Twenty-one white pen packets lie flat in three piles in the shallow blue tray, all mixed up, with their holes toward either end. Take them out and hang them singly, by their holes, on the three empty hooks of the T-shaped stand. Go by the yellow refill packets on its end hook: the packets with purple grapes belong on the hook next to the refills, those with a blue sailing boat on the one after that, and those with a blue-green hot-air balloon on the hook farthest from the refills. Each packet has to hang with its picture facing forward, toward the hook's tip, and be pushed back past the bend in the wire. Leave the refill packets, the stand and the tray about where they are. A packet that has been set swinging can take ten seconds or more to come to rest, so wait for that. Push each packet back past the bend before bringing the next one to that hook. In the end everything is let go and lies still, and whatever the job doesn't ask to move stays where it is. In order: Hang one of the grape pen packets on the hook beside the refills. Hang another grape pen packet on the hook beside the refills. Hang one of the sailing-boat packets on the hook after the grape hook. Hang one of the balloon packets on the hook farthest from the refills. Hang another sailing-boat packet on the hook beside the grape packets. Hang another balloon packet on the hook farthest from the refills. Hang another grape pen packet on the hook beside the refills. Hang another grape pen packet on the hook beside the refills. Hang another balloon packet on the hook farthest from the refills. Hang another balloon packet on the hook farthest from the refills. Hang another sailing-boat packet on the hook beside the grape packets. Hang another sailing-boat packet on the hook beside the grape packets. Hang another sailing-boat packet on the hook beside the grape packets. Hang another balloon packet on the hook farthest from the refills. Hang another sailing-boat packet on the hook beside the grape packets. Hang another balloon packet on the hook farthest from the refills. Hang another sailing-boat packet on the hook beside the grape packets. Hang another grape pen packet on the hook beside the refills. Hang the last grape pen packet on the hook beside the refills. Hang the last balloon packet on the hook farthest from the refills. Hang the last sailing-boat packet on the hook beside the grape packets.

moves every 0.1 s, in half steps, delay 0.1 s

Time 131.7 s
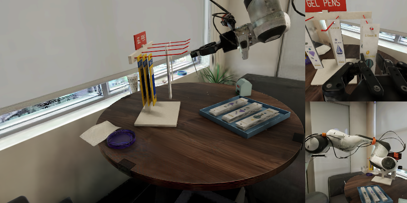C523 R536539467405526519520503598032e641488350

R450504511511496530490
R454500513511494527490
R462498513511494524490
R460498511511494524490
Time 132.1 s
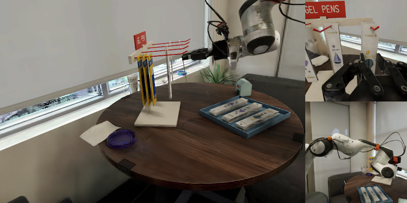C523 R527541468403512520521503598032e637492354

R466498509510494523490
R473496508510496515490
R478496507507496509490
R481496505508496507490
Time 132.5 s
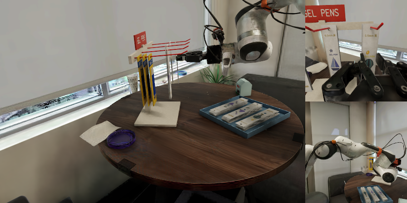C523 R521541470402502520520503598032e634496358

R482496504507496505490
R482496504507496505490
R484496505507496502490
R490496503507498502490
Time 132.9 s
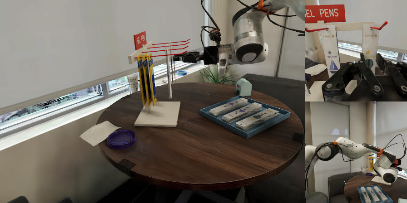C523 R518541470402501520520503598032e633497359

R494496502506498501490
hold
hold
hold
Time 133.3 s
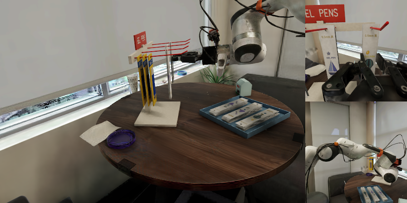C523 R517541471402500519519503598032e633498360

hold
hold
hold
hold
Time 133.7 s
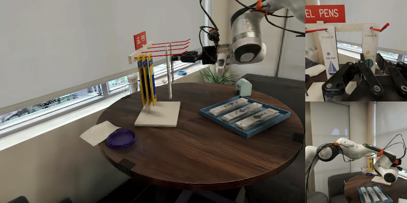C523 R517541471402500519519502598032e633498360

hold
hold
hold
R502500499501498502515
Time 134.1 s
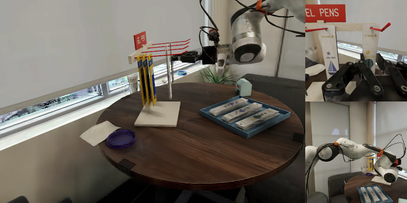C523 R517541471402500519519501598032e633498360

R502500499501498502515
R531500494500498503515
R558500487498498501509
R580506475506490488500
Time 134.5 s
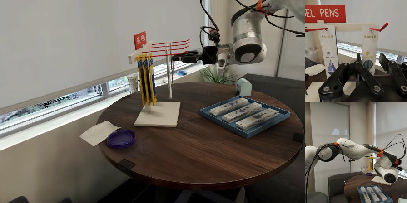C523 R518540471402499519519500598047e633498360

R593510460512482473500
R595512443516476459500
R593510431515474455500
R587514423514474453500
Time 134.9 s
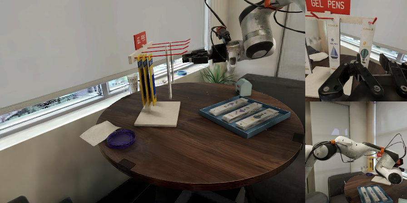C523 R529543470401510511510490599047e638495360

R586520422514474453500
R585526420514474453500
R583528421512474454500
R583530421512474454500
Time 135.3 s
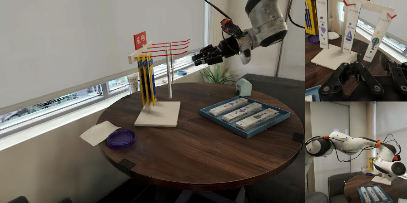C523 R540546462405532499492479597047e642490355

R582530423514474453500
R580530424514476453500
R577528424516476452500
R577528424516476452500
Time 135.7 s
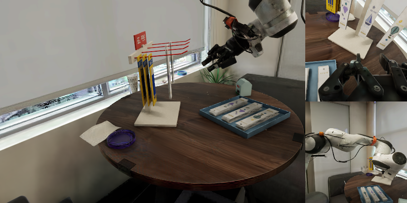C523 R550552454416554490472473592047e645487351

R577528424517476454500
R577530424517476454500
R578530425517478454500
R577532426517478454500
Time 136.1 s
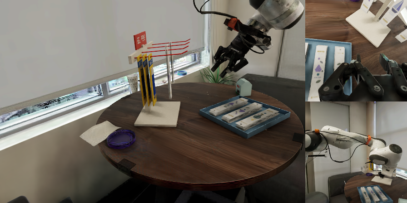C523 R559557446434573486452473583047e646484346

R577532426518478455500
R575536430518478455500
R573538432519478457500
R572542436521478455500
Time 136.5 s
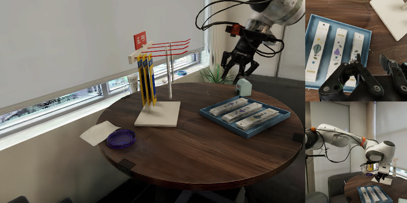C523 R569564438455588485434479572047e648481340

R567544439522478457500
R560550447523478459500
R550550453524480463500
R535538464520486471500
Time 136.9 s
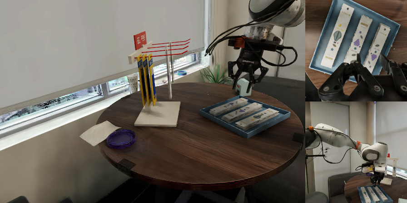C523 R578572430479597488420490560047e649479336

R525534473520486474500
R519528482520486474500
R514520489518488478500
R508510491517446489500
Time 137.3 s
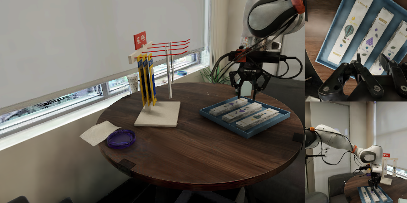C523 R582578427496600494414500551047e649479334

R503502495512410498500
R504498499508416501500
R506496501508398504500
R504494502508384504500
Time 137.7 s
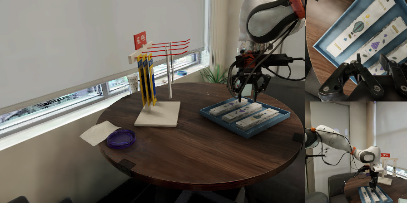C523 R582580426501600496401501517047e648479334

R504494502507404505500
R506494501507392505500
R506494501507380505500
R504494502505402503500
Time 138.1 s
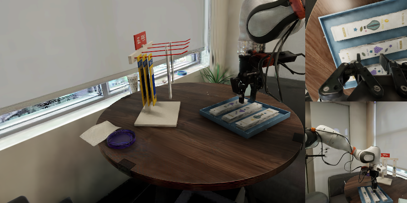C523 R582580426501600497407500463047e648479334

R504494502507392505500
R504494502507380505500
R504494502507402502500
R504494502507392505500
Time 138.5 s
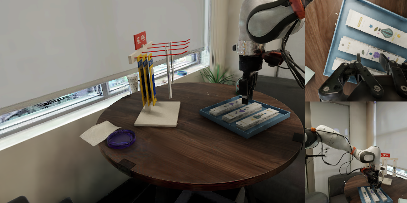C523 R582580426501600497441498419047e648479334

R504494502507380505500
R505494503505402503500
R505494503507390505500
R504494502507380505500
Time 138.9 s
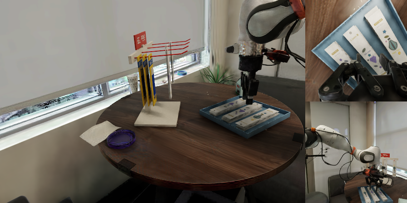C523 R582580426501600497491497400047e648479334

R504494502507402502500
R504504502507432502500
R504510502507458502500
R504516502507472502500
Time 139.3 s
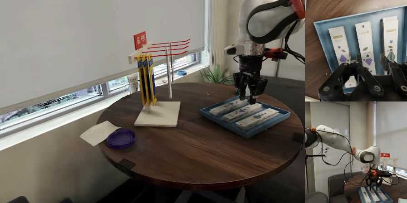C523 R582580425501600497536497407047e648479334

R504518505507478502500
R503518508508482504500
R502518509508482504500
R502516509508484504500
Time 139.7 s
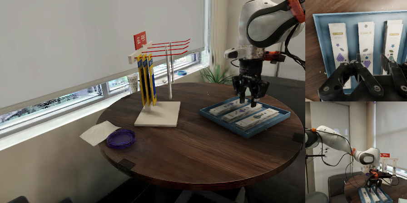C523 R582583425501600497547497412047e648479334

R501508507507490502500
R501502507507494502500
R501498507508496504500
R501496507508498504500
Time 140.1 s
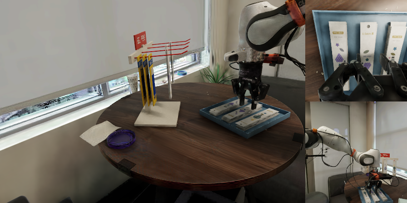C523 R582585425501600497551497414047e648479335

R501496507508498504500
R502496503507498502500
R504494499
R505494496
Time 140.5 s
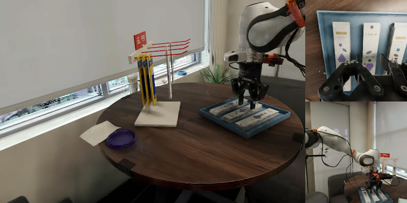C523 R582585426500600500552500414047e648479335

R503494495
R502496496
hold
hold
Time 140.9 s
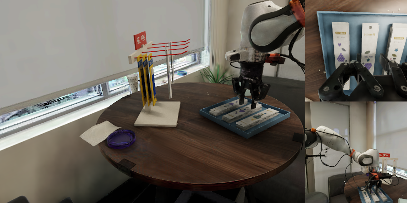C523 R582585426500600501552501414047e649478334

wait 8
R500506503
R499512506
R501518507
R502518506
R501514504
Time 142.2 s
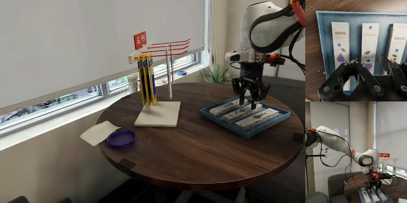C523 R582586426500600501552501414047e649479334

R502508503
R501504502
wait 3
R501504502
hold
hold
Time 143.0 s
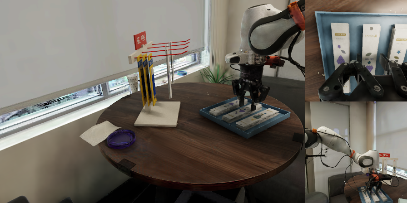C523 R583587426500600501552501414047e648479334

hold
hold
hold
hold
hold
R500498500
hold
hold
hold
hold
hold
R500496500
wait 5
R499496498
R499496498
hold
hold
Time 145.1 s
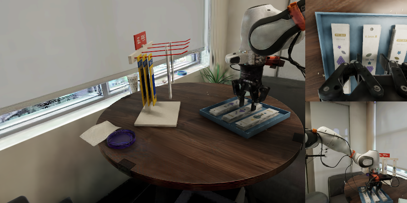C523 R583587426500600501552501414047e648479335

hold
R499500498498500501460
R499502498498500501460
R499502498498500501460
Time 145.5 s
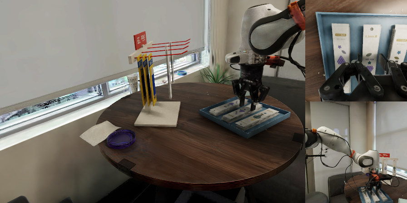C523 R583587426500600501552501415040e648479334

R499502498498502501465
R499502498498502501468
R499502498498502501468
R499472498500500500468
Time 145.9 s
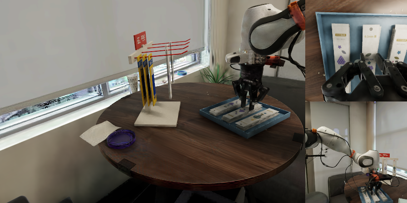C523 R583587426499600501552501414032e648479334

R499442498
R500422497500516500490
R502412496499532498490
R503436495497578500490
